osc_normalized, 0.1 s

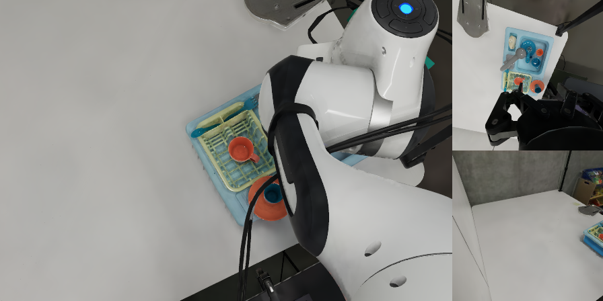R 427 -318 342, 0 0 -100, -97 -25 0, 88. Camera 284 -49 1097, 22 -11 -97, -45 -89 0

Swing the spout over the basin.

[0.001, -0.002, 0.002, 0.000, 0.000, 0.000, -1.00]
